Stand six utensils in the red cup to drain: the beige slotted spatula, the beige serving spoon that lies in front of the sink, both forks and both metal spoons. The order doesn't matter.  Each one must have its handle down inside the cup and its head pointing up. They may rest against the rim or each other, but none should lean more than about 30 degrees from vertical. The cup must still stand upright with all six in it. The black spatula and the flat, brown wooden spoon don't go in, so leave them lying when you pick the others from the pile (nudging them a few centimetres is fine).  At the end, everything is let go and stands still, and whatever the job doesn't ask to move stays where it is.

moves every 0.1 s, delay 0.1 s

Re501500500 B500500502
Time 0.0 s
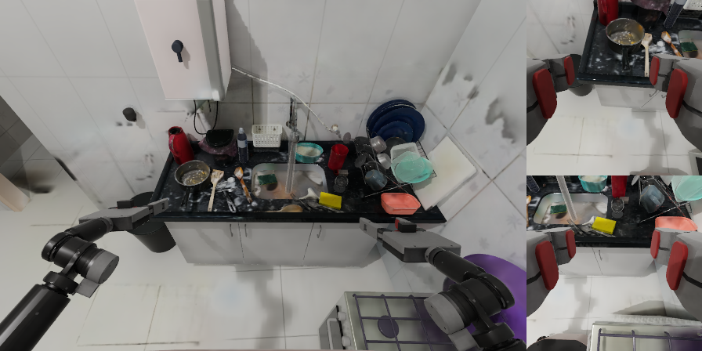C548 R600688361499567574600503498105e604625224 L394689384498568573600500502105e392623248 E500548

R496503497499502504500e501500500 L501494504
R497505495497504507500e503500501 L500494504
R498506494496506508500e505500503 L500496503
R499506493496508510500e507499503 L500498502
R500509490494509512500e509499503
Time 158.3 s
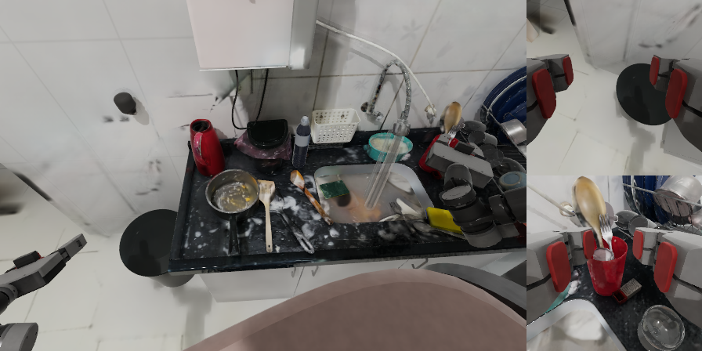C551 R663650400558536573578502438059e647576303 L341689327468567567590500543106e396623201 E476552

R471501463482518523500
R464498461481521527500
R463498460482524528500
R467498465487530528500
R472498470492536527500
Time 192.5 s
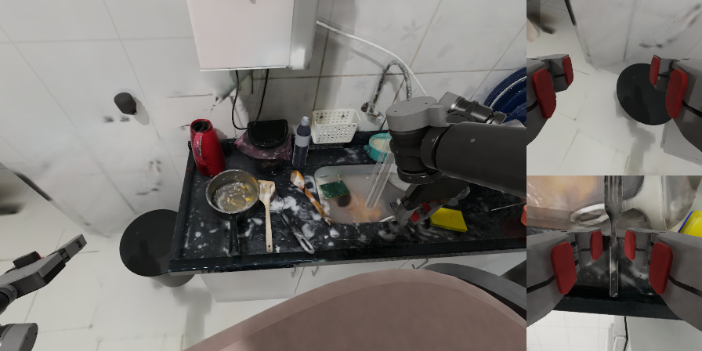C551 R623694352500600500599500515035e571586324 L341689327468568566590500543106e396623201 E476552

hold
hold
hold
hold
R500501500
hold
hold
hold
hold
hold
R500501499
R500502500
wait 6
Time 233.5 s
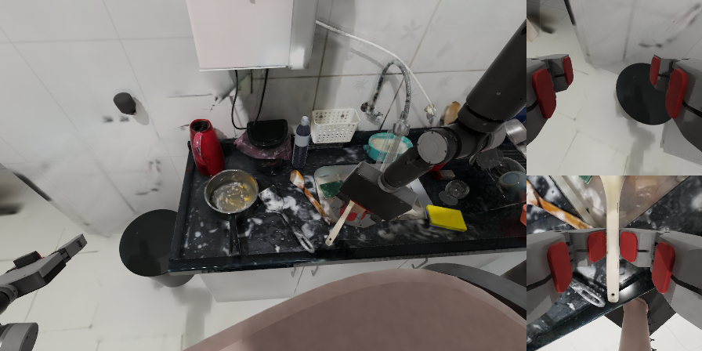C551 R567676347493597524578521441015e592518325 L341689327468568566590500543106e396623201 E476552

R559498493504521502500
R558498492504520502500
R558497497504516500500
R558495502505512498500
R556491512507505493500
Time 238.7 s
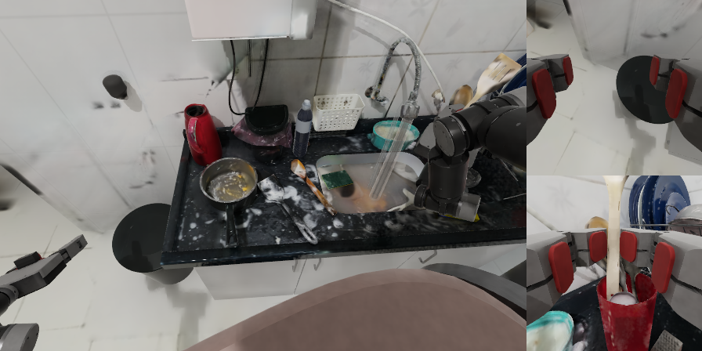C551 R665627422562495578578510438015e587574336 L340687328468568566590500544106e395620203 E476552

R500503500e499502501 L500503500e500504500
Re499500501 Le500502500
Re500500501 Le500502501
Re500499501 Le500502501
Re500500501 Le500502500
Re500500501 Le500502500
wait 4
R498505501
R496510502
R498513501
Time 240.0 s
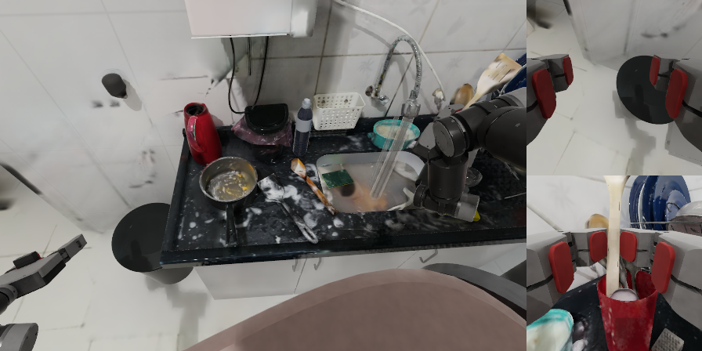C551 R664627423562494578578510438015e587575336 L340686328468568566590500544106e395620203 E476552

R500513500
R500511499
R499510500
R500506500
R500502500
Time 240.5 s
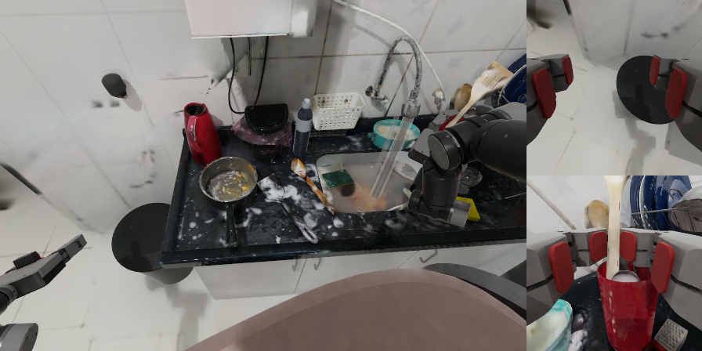C551 R664633423562494578578510438015e587581334 L340686328468568566590500544106e395620203 E476552

R500501500500500500537
R500500500500500500537
R500500500500500500509
hold
R495500493499500501500
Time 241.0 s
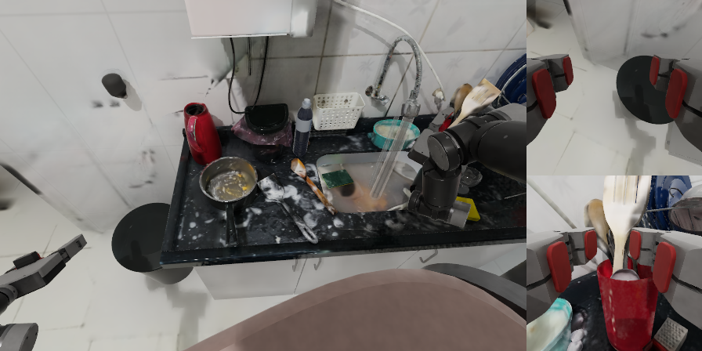C551 R664633423562494578578510438048e586580334 L340686328468568566590500544106e395620203 E476552

R490500487498500501500
R486501484497500502500
R485501481497500502500
R484500481498500502500
R484501481497500503500
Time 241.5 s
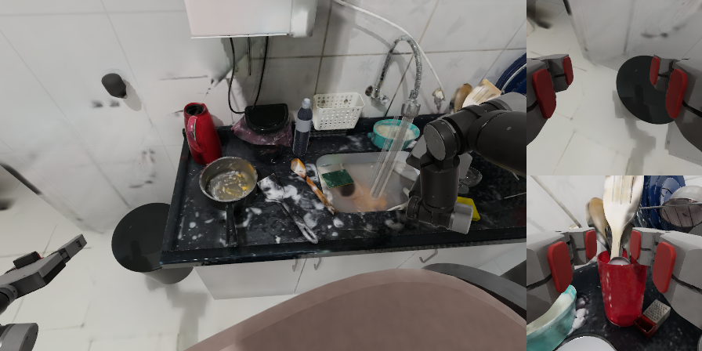C551 R658634414563499578578509438050e582575336 L340686328468568566590500544106e395620203 E476552

R483501480495500504508
R482500478494500505509e486475504
R485499482495500504505e488479503
R488499487496500503507
R493500494
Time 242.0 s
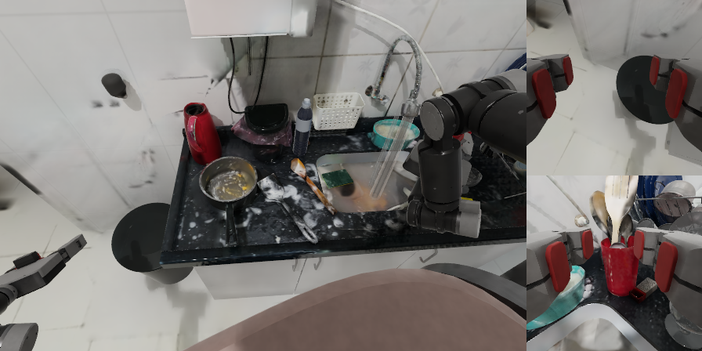C551 R650634404562511577577509437060e577565337 L340686328468568566590500544106e395620203 E476552

hold
hold
hold
hold
hold
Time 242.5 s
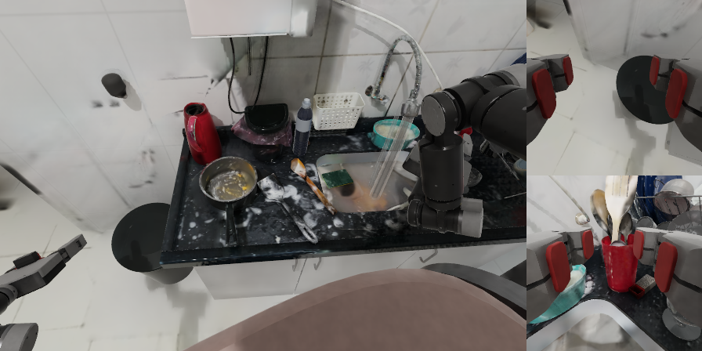C551 R649634403562513577577509436060e577563338 L340686328468568566590500544106e395620203 E476552

hold
hold
hold
hold
hold
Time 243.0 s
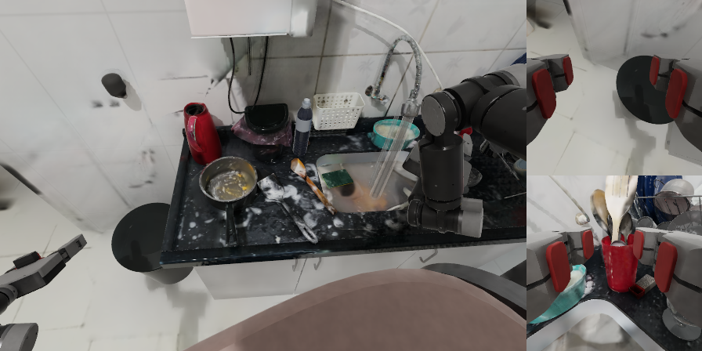C551 R649634403562513577577509437060e577563338 L340686328468568566590500544106e395620203 E476552

hold
hold
hold
hold
hold
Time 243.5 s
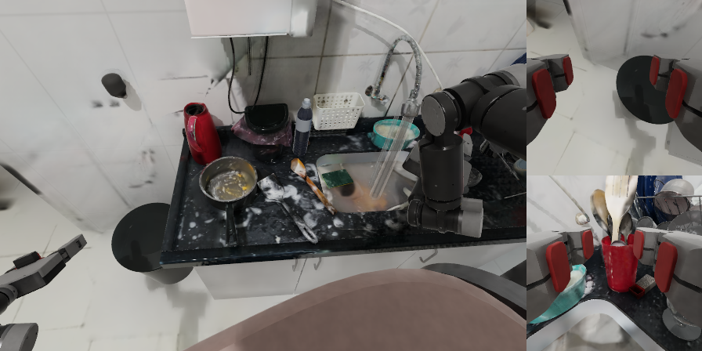C551 R649634403562513577577509437060e577563338 L340686328468568566590500544106e395620203 E476552

hold
hold
hold
hold
hold
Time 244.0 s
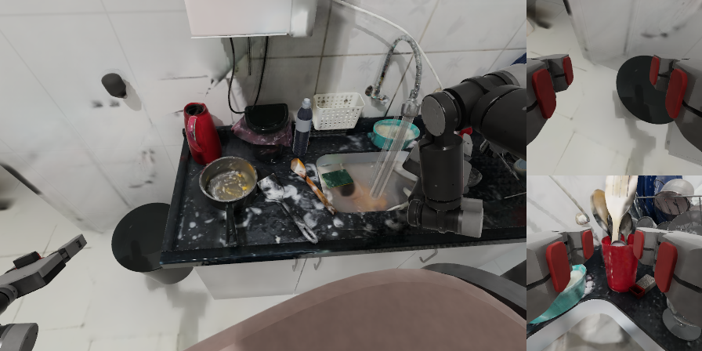C551 R649634403562513577577509437060e577563338 L340686328468568566590500544106e395620203 E476552

done
